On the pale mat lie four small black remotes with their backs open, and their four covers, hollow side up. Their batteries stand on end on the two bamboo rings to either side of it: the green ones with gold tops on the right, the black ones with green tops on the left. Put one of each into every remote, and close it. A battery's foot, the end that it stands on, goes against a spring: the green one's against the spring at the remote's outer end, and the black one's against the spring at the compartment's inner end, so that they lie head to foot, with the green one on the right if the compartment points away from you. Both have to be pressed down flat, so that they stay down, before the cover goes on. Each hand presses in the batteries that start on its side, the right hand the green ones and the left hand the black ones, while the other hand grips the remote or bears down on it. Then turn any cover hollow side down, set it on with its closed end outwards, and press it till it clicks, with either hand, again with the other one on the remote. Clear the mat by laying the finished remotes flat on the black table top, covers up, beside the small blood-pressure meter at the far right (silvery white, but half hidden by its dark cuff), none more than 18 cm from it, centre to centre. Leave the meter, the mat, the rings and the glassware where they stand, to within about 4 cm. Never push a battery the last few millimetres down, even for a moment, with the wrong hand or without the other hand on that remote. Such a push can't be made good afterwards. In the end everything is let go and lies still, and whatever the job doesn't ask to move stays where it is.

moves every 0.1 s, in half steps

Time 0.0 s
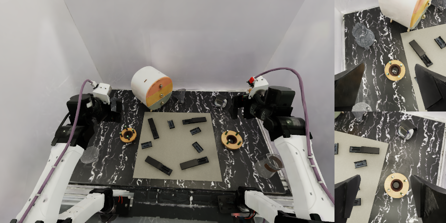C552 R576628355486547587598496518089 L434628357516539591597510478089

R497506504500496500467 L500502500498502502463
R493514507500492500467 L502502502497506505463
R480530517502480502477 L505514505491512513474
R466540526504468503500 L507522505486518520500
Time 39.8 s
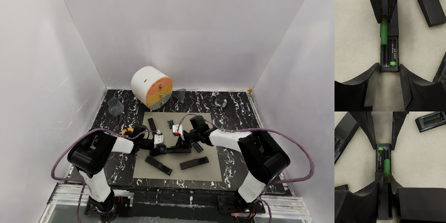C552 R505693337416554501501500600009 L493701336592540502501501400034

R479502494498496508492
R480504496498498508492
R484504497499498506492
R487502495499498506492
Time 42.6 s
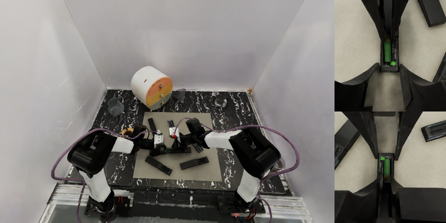C552 R500696336414551498497500600009 L493701336592540502501501400034

R499504504
R499504504
R499504504
R501504504
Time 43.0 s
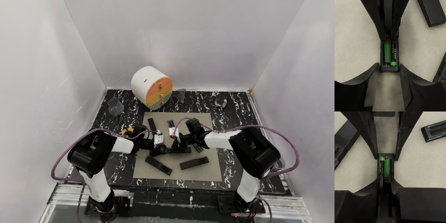C552 R499696336414551498498500600009 L493701336592540502501501400034

R501504504
R501502504
hold
R500496502
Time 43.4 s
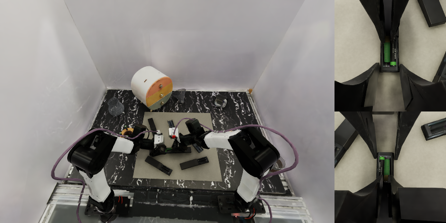C552 R500697336414552499498500600009 L493701336592540502501501400034

hold
R500496502
hold
hold
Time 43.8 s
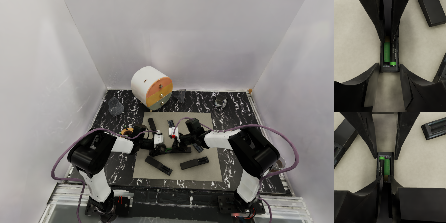C552 R500697336415552498499501600009 L493701336592540502501501400034

hold
hold
R500498502500500500514
R500498502500500500506
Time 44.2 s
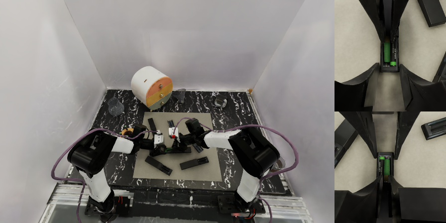C552 R500697336415552498499501600014 L493701336592540502501501400034

R500498502500500500505
R497496504
R497496504
R497496504
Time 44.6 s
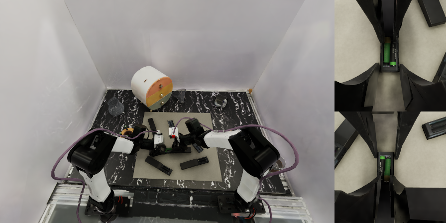C552 R500697336415553498499502600015 L493701336592540502501501400034

R497498504
R499498504502500500493
R500498502502500500493
hold
hold
